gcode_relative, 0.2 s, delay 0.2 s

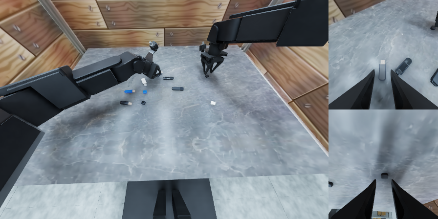R 641 -216 33, -18 -7 -98, 32 -95 1, 36. L 647 63 34, 55 -51 -67, -68 -73 0, 36. Base. Camera 218 24 367, 49 0 -87, -1 -100 -1

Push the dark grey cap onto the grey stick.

T1 G91 G1 X1.8 Y0.0 Z-0.1 A0.1 B-0.5 C-0.1 S35.6
T2 G91 G1 X2.2 Y0.0 Z0.0 A-0.3 B-0.3 C0.1 S35.8
